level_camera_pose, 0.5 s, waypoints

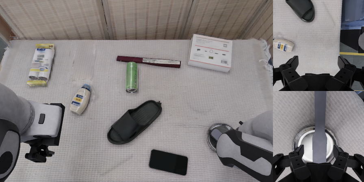R 369 791 122, 1 100 1, -73 1 -68, 65. L -250 561 102, 2 100 -1, -1 -1 -100, 85. Camera 861, -1 92 40, 100 1 0
R592698280501600501427501432065 L437640275502600499499499400085

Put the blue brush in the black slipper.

R592707280500600499427500432065
